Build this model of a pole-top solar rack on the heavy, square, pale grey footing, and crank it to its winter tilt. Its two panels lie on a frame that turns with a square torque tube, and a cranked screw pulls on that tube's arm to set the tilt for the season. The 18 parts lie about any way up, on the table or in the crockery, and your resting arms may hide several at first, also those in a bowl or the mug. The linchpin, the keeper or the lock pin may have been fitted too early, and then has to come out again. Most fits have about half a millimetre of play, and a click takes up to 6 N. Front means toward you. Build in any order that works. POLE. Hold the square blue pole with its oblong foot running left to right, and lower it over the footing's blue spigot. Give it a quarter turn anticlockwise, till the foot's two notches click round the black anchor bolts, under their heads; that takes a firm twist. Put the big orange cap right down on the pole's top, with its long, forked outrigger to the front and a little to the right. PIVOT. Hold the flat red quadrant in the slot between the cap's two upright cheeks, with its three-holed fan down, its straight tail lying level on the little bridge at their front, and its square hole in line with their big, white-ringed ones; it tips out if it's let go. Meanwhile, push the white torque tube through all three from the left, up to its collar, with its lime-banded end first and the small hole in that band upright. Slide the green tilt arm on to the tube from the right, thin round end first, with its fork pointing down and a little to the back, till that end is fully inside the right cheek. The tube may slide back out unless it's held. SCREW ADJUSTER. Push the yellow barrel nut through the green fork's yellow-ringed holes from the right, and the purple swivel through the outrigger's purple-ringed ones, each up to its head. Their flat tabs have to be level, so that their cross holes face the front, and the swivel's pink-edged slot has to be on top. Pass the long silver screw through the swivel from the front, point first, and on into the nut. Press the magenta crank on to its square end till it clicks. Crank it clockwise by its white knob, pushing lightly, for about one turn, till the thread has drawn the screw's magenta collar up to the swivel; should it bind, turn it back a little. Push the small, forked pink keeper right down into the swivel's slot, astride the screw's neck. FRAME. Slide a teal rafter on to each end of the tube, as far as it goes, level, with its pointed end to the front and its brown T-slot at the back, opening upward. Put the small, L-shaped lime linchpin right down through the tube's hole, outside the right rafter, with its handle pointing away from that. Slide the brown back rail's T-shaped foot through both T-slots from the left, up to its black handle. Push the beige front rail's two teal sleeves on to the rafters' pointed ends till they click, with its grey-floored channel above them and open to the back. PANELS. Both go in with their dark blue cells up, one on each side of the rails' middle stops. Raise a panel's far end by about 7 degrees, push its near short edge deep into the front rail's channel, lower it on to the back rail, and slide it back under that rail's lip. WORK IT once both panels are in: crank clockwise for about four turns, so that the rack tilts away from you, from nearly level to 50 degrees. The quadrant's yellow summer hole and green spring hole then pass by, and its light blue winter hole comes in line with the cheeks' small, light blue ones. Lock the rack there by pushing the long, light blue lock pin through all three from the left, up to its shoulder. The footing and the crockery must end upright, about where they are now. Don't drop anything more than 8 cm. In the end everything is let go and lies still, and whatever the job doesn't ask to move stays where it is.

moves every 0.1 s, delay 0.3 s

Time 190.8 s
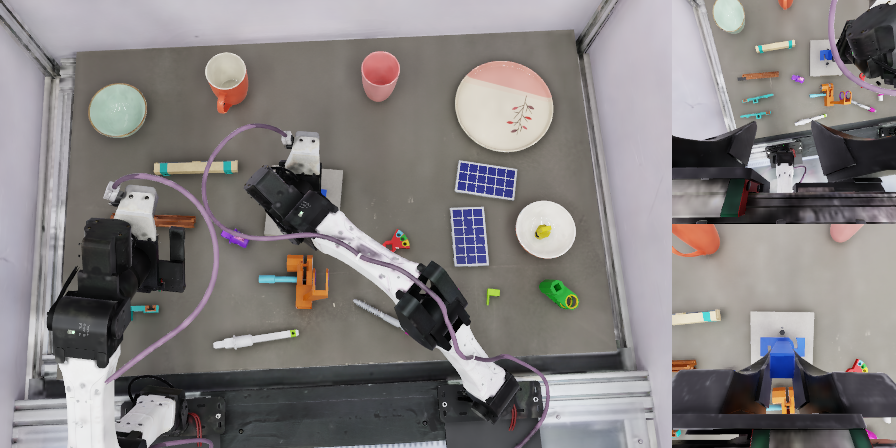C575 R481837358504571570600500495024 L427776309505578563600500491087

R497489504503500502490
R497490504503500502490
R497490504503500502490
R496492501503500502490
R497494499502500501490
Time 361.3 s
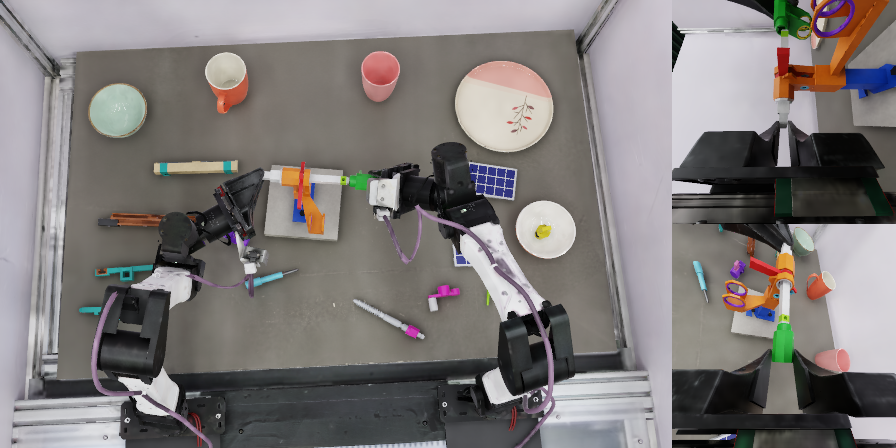C575 R511819355412541524502453588031 L464817357586498552500600502013

R500504500
hold
hold
hold
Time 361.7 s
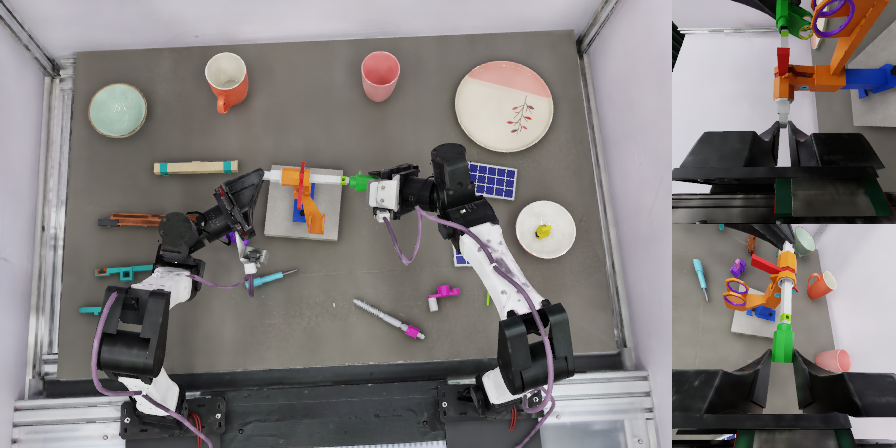C575 R511820355412541523501453588031 L464817357586498552500600502013

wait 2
R499499501
R498499501
R496499502
R495499503
R494499503
R493497503
R493496503
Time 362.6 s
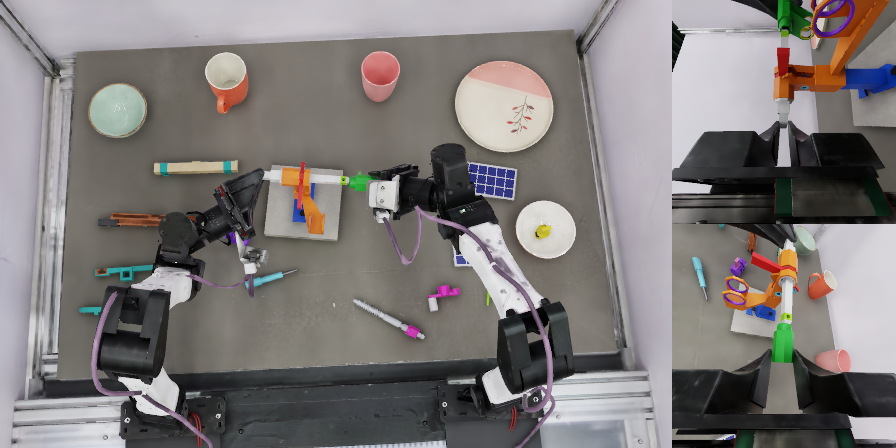C575 R511821355412541523501453588031 L464817357586498551500600502013

R494495503
R494495503
R494495503
R494495503
R494495503
R494495503
R495495503
R495495502
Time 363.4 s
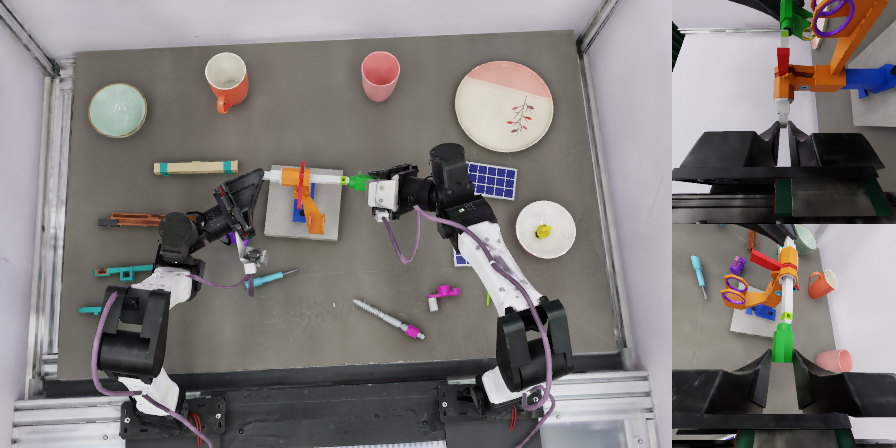C575 R511822355412542523501453588031 L464817357586498551500600502013

R495494502
R495494501
R496494501
R496494500502498501490
